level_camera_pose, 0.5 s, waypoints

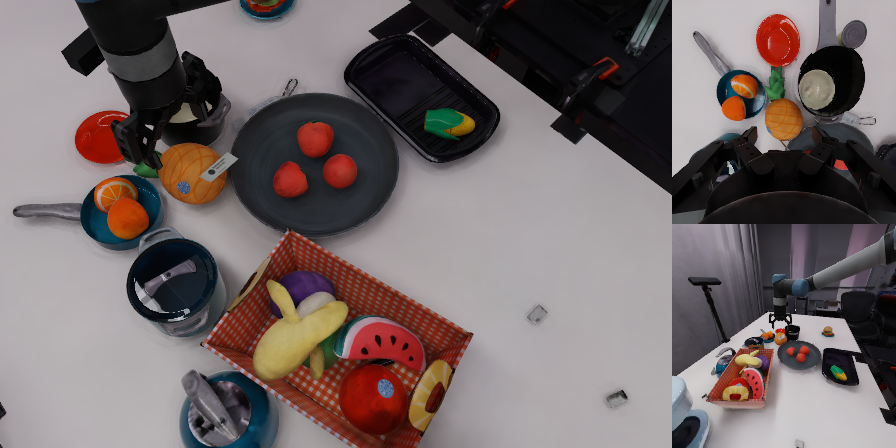R -212 631 443, 0 100 0, 55 0 83, 85. Camera 753, 0 89 45, 100 0 0
R447658361500600500555500583085

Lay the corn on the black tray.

R448674360500600500553500585085
